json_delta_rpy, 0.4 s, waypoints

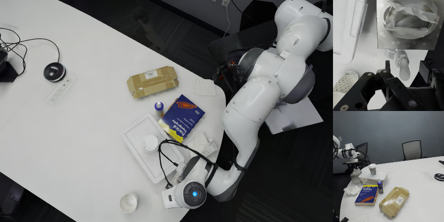R 702 403 167, 14 10 -99, -55 83 1, 54. Camera 698 256 1096, -11 -26 -96, -92 39 0

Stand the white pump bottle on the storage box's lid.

{"arm": {"position": {"x": 7.7, "y": 4.5, "z": -29.4}, "rotation": {"roll": -0.1, "pitch": -0.4, "yaw": 0.2}}}
